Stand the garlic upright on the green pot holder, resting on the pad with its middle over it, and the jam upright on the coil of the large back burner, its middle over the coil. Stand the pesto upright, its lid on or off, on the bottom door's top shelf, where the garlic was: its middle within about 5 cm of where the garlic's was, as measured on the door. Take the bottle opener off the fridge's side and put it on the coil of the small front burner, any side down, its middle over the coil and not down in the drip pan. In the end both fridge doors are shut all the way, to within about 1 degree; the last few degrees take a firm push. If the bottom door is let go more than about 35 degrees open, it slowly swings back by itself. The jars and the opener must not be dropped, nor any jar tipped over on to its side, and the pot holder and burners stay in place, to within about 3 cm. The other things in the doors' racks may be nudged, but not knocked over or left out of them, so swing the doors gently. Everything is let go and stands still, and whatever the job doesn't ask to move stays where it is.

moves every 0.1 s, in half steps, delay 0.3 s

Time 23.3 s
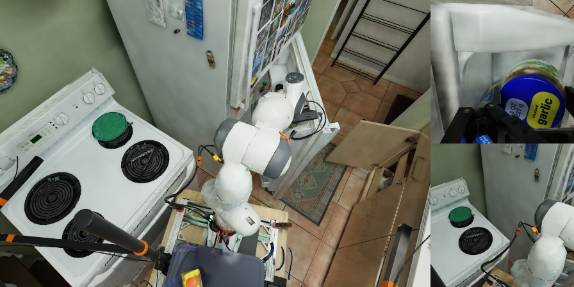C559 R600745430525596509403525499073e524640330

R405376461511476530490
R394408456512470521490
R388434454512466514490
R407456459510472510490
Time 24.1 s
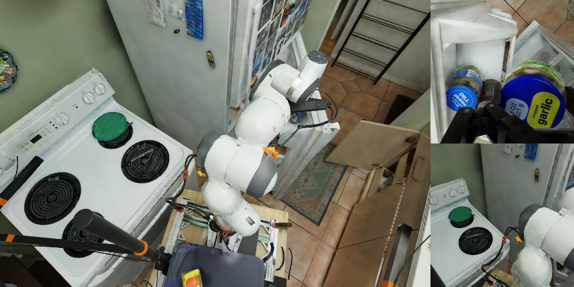C559 R583717422500599513401501489073e512638317

R401462453515470506490
R398462451515468506490
R390462448517466507490
R406466456515472506490
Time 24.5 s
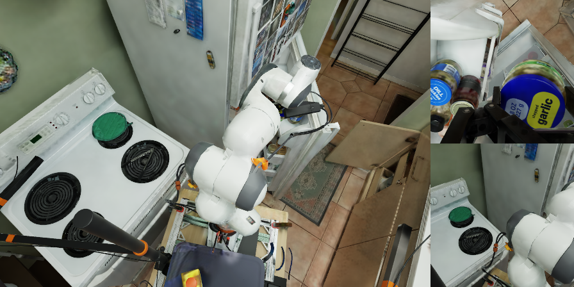C559 R573715417497599517403501478073e505638308

R402464456517470504490
R398464453518468505490
R391464451518466505490
R407466459517472507490
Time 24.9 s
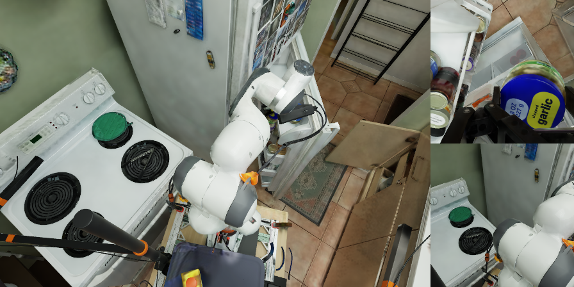C559 R562713412494598520406501467073e498640299

R403466457518470505490
R400466455518468505490
R392464452520464507490
R407466459517470507490
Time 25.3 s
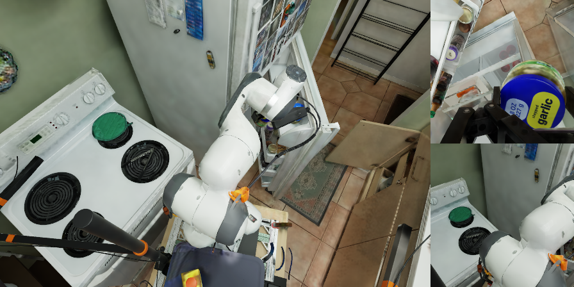C559 R551710406491597524410502456073e492643289

R405466458518470505490
R400466457518468505490
R391464453520464507490
R408468460517470507490
